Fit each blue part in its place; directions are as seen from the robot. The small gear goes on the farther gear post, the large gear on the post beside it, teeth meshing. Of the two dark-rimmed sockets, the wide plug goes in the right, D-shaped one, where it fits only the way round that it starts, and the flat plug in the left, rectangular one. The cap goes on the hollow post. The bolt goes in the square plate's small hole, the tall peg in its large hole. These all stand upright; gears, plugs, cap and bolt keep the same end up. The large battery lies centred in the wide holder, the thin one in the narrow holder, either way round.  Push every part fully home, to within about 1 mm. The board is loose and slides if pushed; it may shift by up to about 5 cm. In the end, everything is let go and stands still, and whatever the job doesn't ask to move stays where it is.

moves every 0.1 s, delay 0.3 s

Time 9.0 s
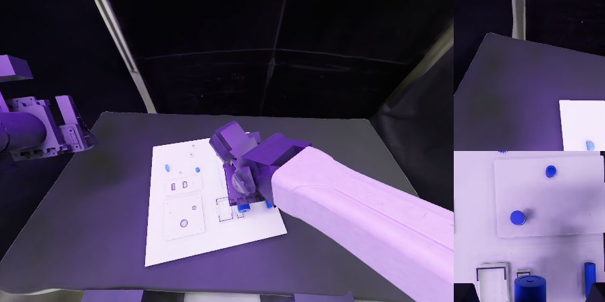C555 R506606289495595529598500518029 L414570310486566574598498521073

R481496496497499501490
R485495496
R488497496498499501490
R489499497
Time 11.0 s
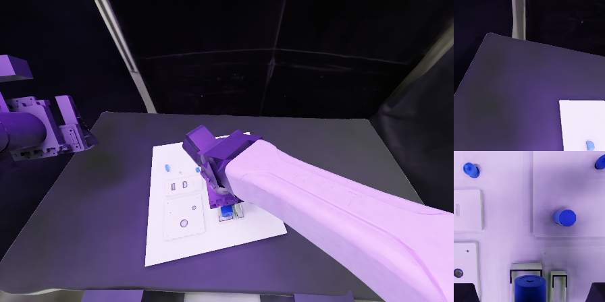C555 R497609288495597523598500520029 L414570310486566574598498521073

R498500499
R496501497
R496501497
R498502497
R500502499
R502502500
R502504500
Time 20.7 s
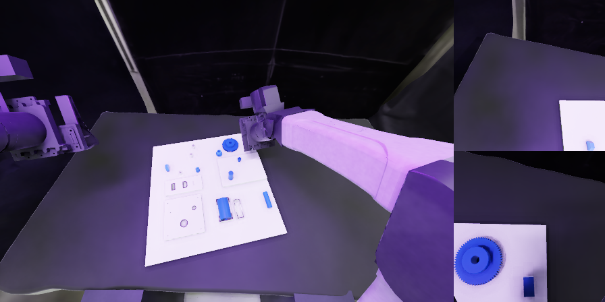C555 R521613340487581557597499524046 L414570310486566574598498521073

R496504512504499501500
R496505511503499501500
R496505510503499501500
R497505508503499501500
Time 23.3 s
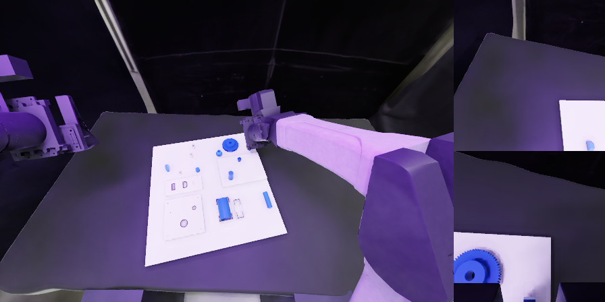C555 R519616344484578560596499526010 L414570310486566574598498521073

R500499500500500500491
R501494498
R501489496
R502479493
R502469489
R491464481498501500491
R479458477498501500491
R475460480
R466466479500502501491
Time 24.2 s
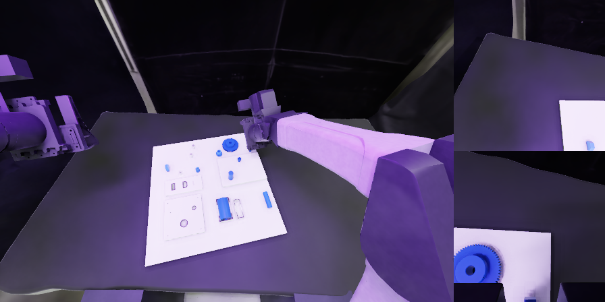C555 R520615341485581557596499526009 L414570310486566574598498521073

R464473476499503501491
R467477478499504500491
R465478478499505500491
R464479479500505500491
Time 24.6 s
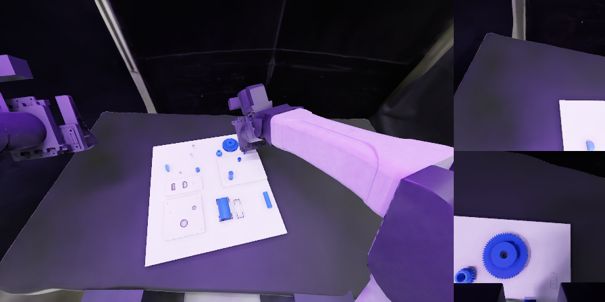C555 R512610336484582554596500528009 L414570310486566574598498521073

R466481480499505500491
R465485479499505500491
R465488479498506500491
R467493480497506499491
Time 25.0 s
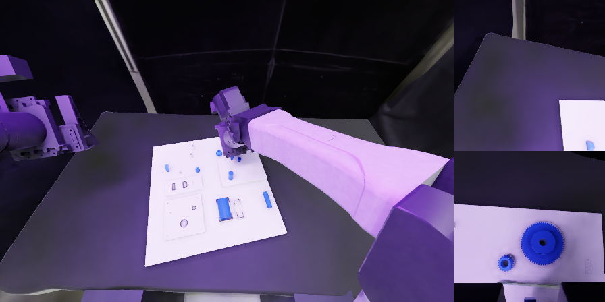C555 R498607327485584552596500528010 L414570310486566574598498521073

R466497477496506499491
R466497476495505499491
R468496477496505499491
R466495477496505499491
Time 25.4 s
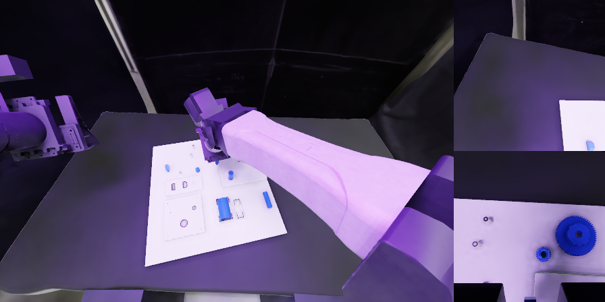C555 R487605321486585550597501526010 L414570310486566574598498521073

R466495477497505499491
R468496478497505498491
R479497484498505498491
R485501487498505499491
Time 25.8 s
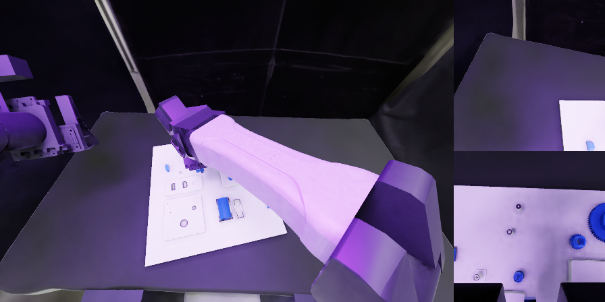C555 R475606314487588547597501525010 L414570310486566574598498521073

R490504489499504499491
R489505492500504499491
R487504494501503500491
R486502493
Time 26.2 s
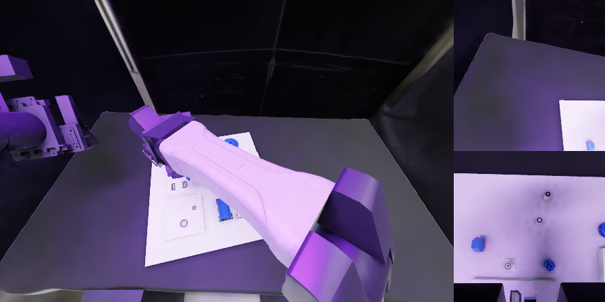C555 R468607309489589544597501523009 L414570310486566574598498521073

R488498495
R491497499
R493500501502502501491
R493503501
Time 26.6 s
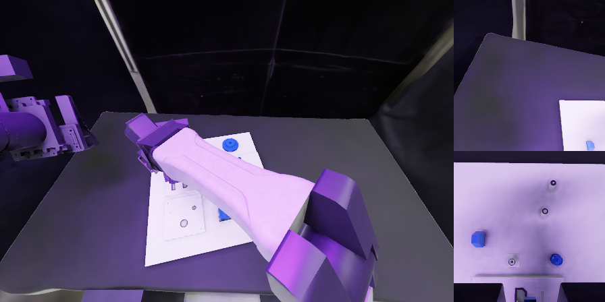C555 R466610307491590543598500522009 L414570310486566574598498521073

R493505501
R493505501
R494503500
R495502499
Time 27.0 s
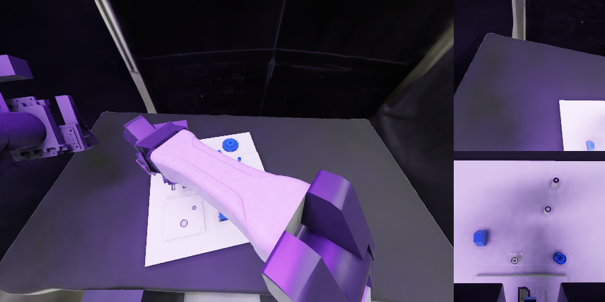C555 R466611307491590543598500521009 L414570310486566574598498521073

R496501498
R496501498
R496501498
R497501499
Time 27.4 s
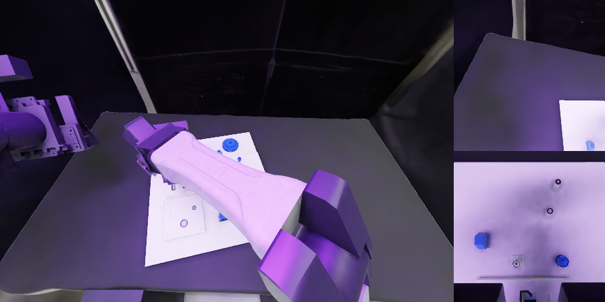C555 R465612307490589544598501521010 L414570310486566574598498521073

hold
hold
hold
hold
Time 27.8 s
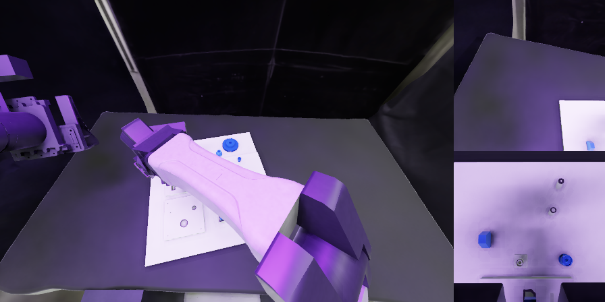C555 R464612307490589544598500521009 L414570310486566574598498521073

hold
R500502500
R500504499
R500504499499500499491
R500504499
R499503499
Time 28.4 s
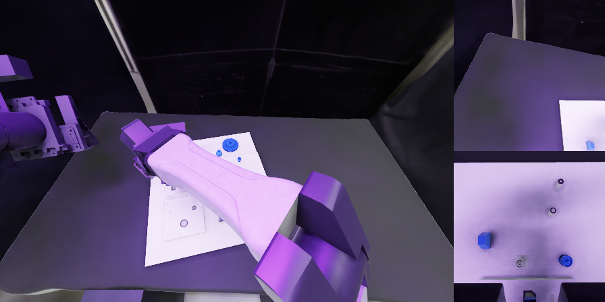C555 R464612307491589545598500520009 L414570310486566574598498521073

R500501500
R500501500
R500501500
R499502500
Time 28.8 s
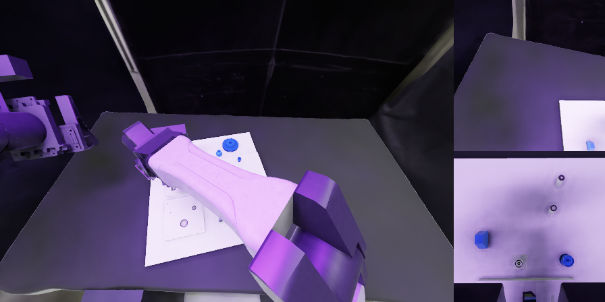C555 R464614307491589544598500520010 L414570310486566574598498521073

R498502501
R498503503
R498503504
R498503504
R499504504
R499503503
R499500502
R499500502
R499500502
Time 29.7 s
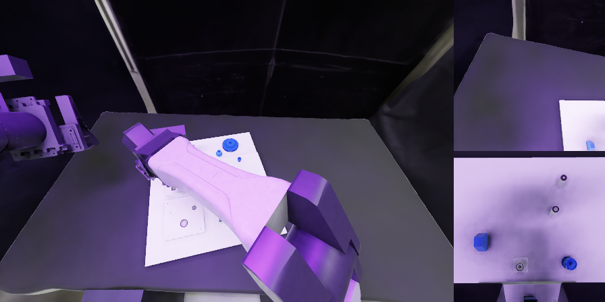C555 R464615307492589544598499520010 L414570310486566574598498521073

hold
hold
hold
R498500501
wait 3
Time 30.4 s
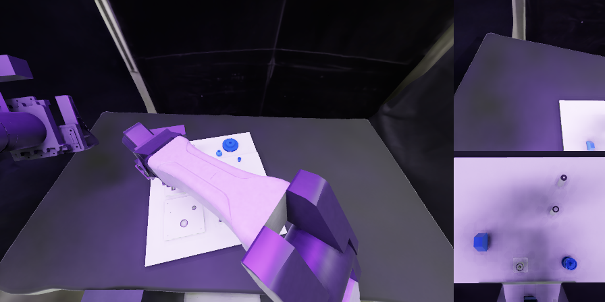C555 R464615308492589544598499520010 L414570310486566574598498521073

hold
hold
hold
hold
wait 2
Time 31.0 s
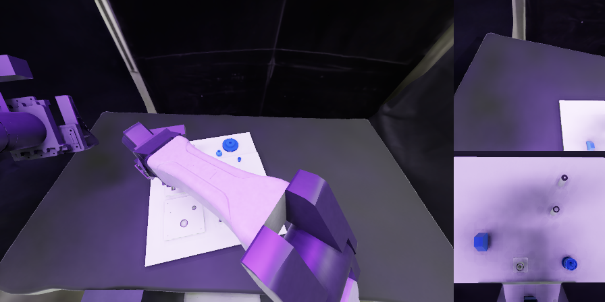C555 R464615308492589544598499520010 L414570310486566574598498521073

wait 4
R500500500505500501491
R501501499509500502491
R501502498513500504491
R502502499515501504491
R502503499514501503491
R502504499513501502491
R502504499508501501491
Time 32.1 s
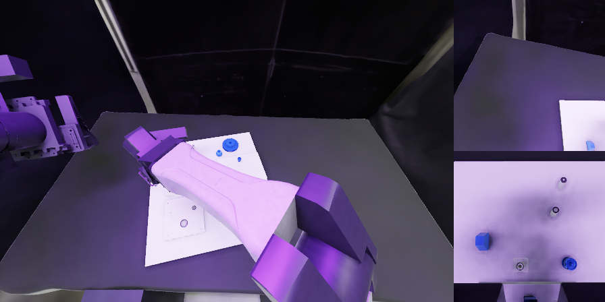C555 R464616307488585552598501521010 L414570310486566574598498521073

R502505500505501500491
R501505499
R501505498
R501505499
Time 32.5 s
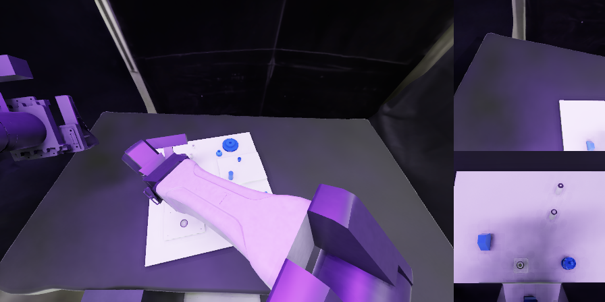C555 R464616307488580559598500521010 L414570310486566574598498521073

R501505499
R501505499
R501505498
R501505499
R501505499
R501502499501500501516
R500499499501500501516
R500498499501500501515
R504496496
R507491495
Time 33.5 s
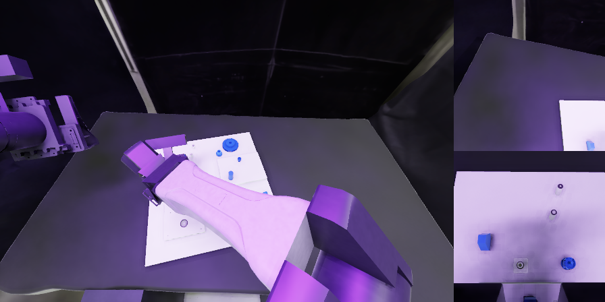C555 R463616308487579560598501521028 L414570310486566574598498521073

R507485494
R507478494
R507470494
R513464497497499497500
R521461498495497496500
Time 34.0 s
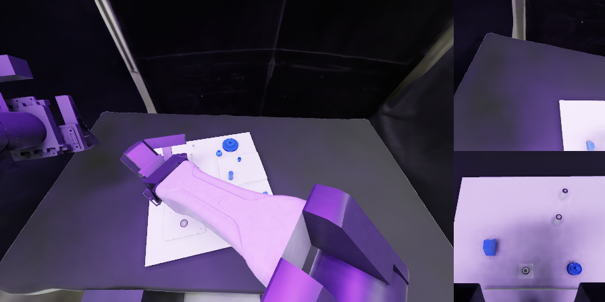C555 R462616308486578561598501521025 L414570310486566574598498521073

R535466503494495496512
R549472507494495495512
R554476506494494495506
R555479504494493495500
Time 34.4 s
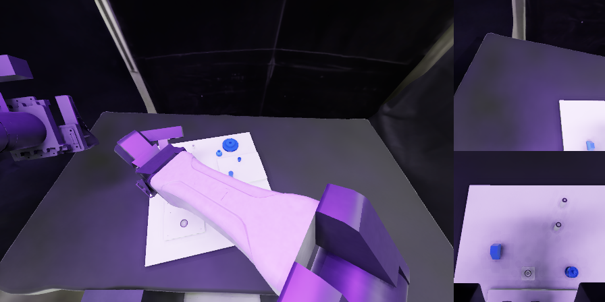C555 R463610310485580558597502523030 L414570310486566574598498521073

R552483501493492495500
R551486500493491496500
R552488500493491496500
R553488500493491496500
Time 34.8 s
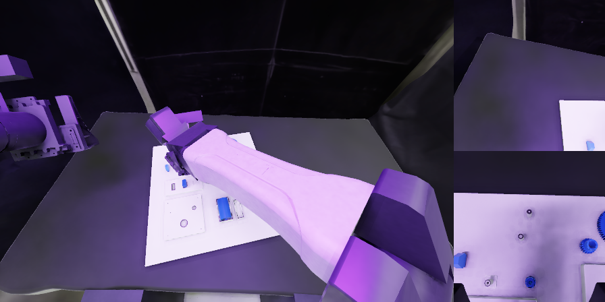C555 R477607317485583554597501526036 L414570310486566574598498521073

R551486501494491496500
R547486499494491496500
R541487496494491496500
R535487493494492496500
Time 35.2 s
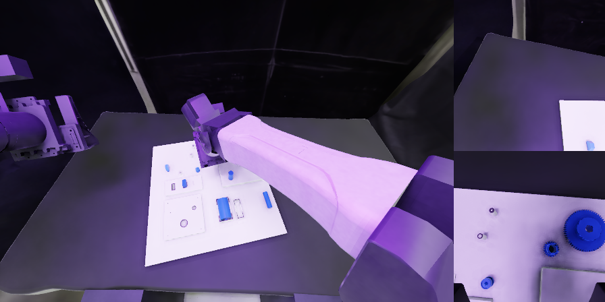C555 R492608322485586548595500530036 L414570310486566574598498521073

R529486491495493497500
R523485491496494498500
R519485492497495498500
R517485493498496498500
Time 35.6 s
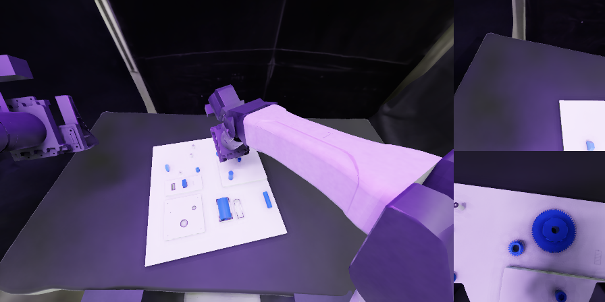C555 R502608325484589542594500535036 L414570310486566574598498521073

R515485494498496498500
R515486494498497498500
R515487494498497498500
R515490494497497498500
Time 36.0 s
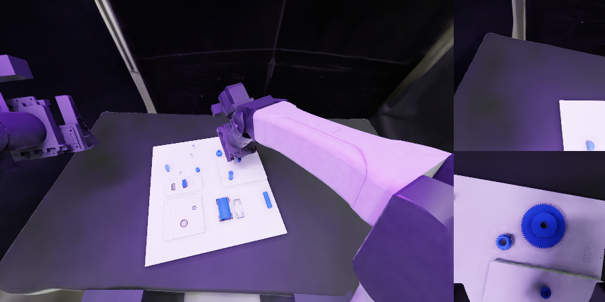C555 R506609325484590540592500538036 L414570310486566574598498521073

R514491492497498498500
R511491492497498498500
R508492491497499498500
R507492490498499498500
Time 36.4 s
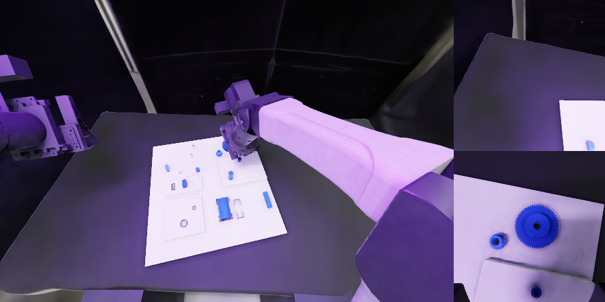C555 R508608327482590539591500541036 L414570310486566574598498521073

R506493490498500498500
R507493490498500498500
R506493491
R505493493
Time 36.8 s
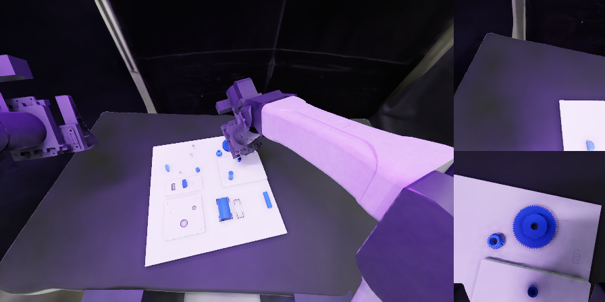C555 R509607327482591538591500541036 L414570310486566574598498521073

R504492496
R502491499
R502492500
R501496501
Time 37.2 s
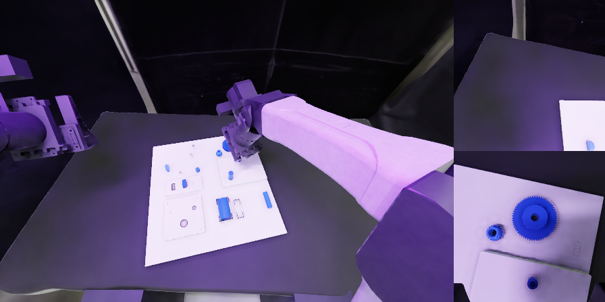C555 R510608324484592535591500542036 L414570310486566574598498521073

hold
R501503500
R501504500
R500504500
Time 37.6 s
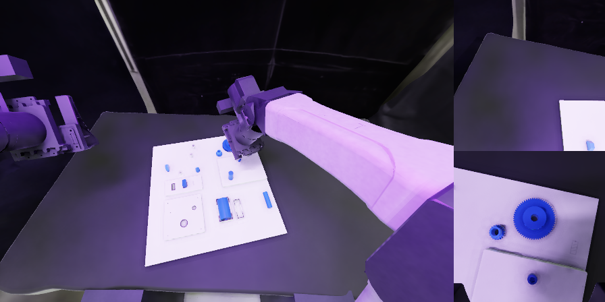C555 R510605324483591537591500542036 L414570310486566574598498521073

R500503500
R500502501
R499502501
hold
hold
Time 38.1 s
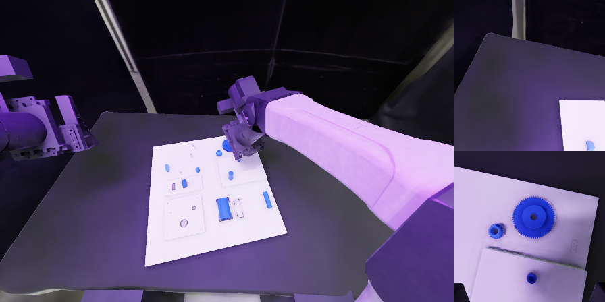C555 R510605324483591537591500542036 L414570310486566574598498521073

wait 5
R499510504
R498517507
R498518507
R499522507
R499520506
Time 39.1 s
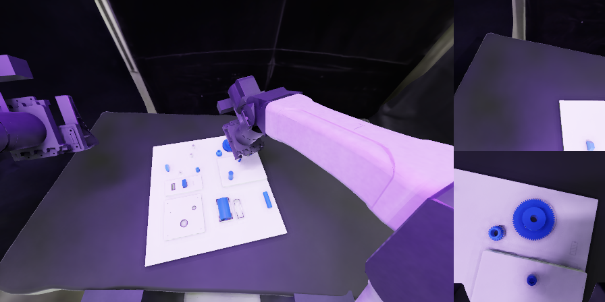C555 R510605325482591538591500542036 L414570310486566574598498521073

R499518507
R499514506
R500514505
R500513504
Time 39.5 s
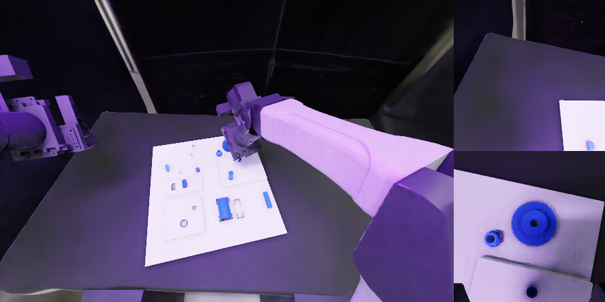C555 R509610327483591537591500542036 L414570310486566574598498521073

R500514504
R500513503
R501513503
R501512502
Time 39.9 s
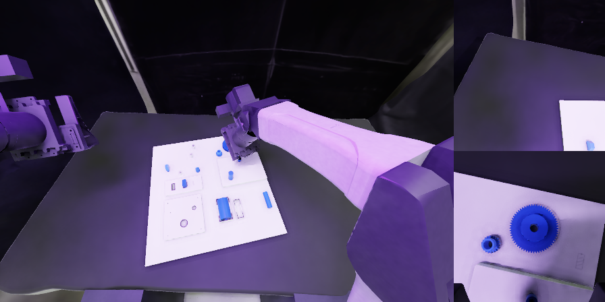C555 R509612328483591538591500542036 L414570310486566574598498521073

R501511502
R501509501
R501508500
R501508500
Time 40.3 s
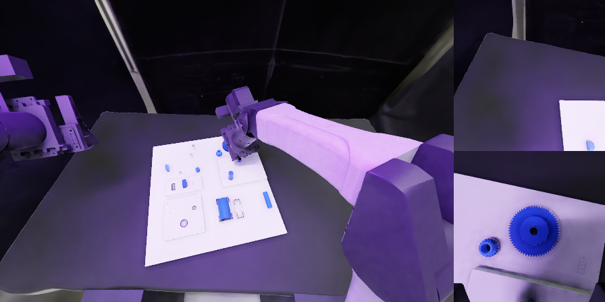C555 R508614329483591538591500541036 L414570310486566574598498521073

R502508500
R502507500
R502507499
R501504499
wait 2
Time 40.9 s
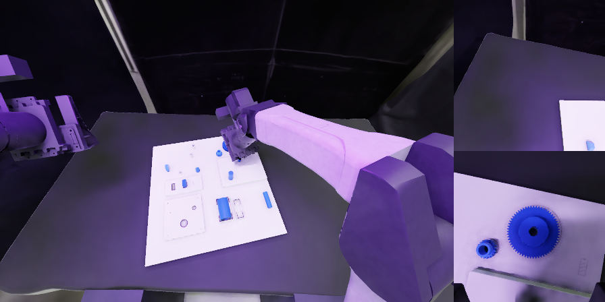C555 R509616329483591537591500541036 L414570310486566574598498521073

hold
R500500500500500500463
R500500500500500500463
R500500500500500500477
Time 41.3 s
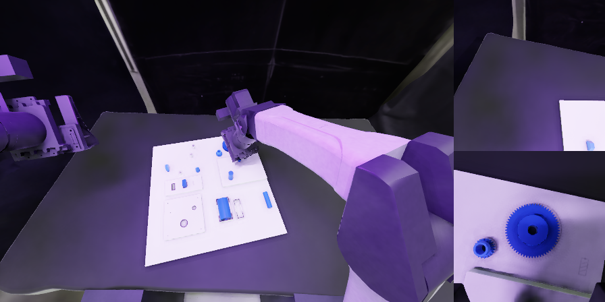C555 R509616329483591537591500541036 L414570310486566574598498521073

R500500500500500499490
R500500500500500499490
R500500500500500499490
R500494500
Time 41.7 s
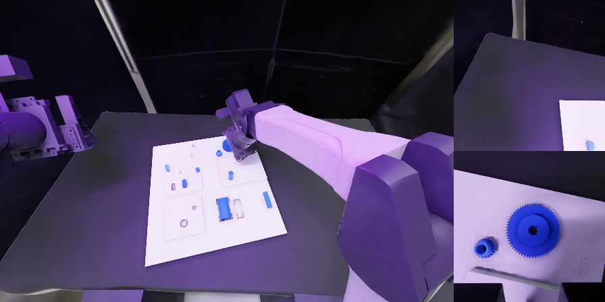C555 R509616329483591537591500542010 L414570310486566574598498521073

R500489500
R500481500
R500474500
R498466498
R497461496500498500490
R488461486499494499490
R480462476498490498490
